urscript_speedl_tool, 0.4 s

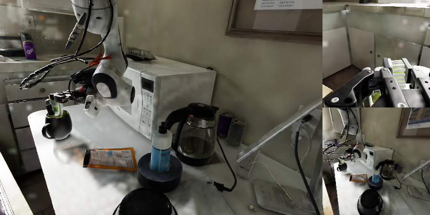R -427 285 743, -98 14 17, 17 3 98, 24. Camera 473, 3 38 93, 100 -8 0

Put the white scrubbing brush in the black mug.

speedl(in_tool([-0.030, 0.000, 0.000, 0.00, -0.01, 0.00]), a=5)
rq_move(255)
